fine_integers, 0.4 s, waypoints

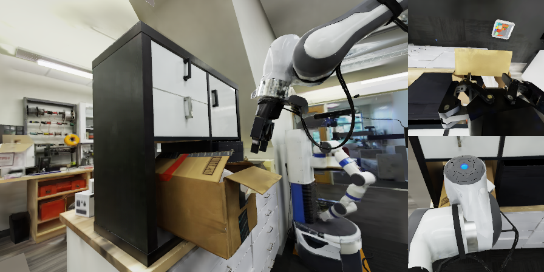R 515 10 323, 29 1 -96, 0 100 1, 88. Camera 367 522 356, 57 -82 6, -82 -57 -5
51480,1036,32256,14,28457,147,8820

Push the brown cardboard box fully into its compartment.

48561,3242,32079,497,28438,-96,8797
